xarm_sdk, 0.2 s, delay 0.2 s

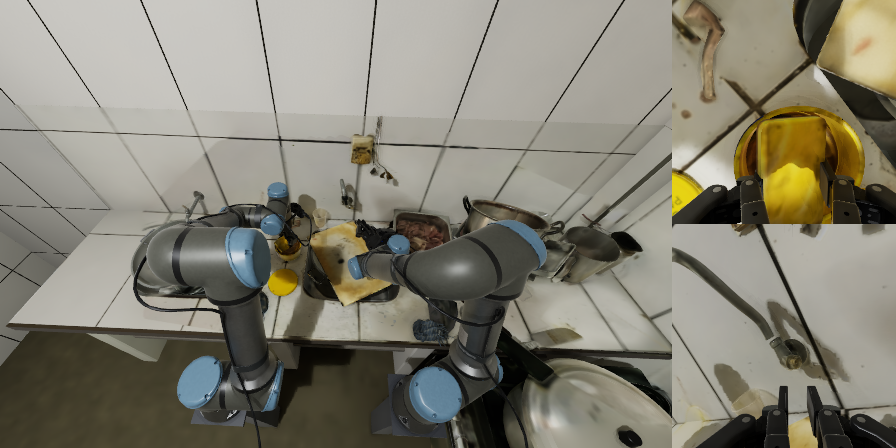R 640 -135 146, 91 41 -5, 35 -83 -43, 20. L 573 196 70, 0 0 -100, -63 -78 -1, 47. Camera -121 -46 984, 67 2 -75, 4 -100 1
right.set_servo_cartesian([640.4, -135.4, 146.3, -96.7, -64.5, -59.7])
right.set_gripper_position(196)
left.set_servo_cartesian([572.8, 195.6, 69.7, -179.7, -0.1, -38.9])
left.set_gripper_position(455)

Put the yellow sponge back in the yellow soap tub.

right.set_servo_cartesian([640.4, -135.6, 146.2, -96.7, -64.6, -59.7])
right.set_gripper_position(191)
left.set_servo_cartesian([572.9, 195.5, 62.3, -179.7, -0.1, -38.8])
left.set_gripper_position(69)
